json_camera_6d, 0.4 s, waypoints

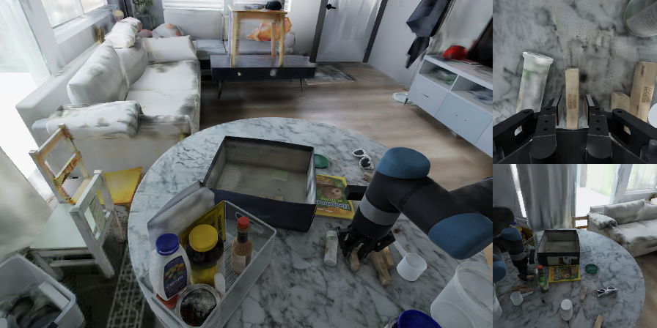R 272 222 633, -4 78 62, 100 7 -2, 28. Camera 585, 4 -78 -62
{"arm": {"position": [0.272, 0.222, 0.633], "rotation": [0.054, -0.621, 0.782, 0.998, 0.067, -0.015], "gripper": 0.028}}

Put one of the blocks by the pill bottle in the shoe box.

{"arm": {"position": [0.270, 0.223, 0.632], "rotation": [0.053, -0.616, 0.786, 0.998, 0.068, -0.015], "gripper": 0.000}}
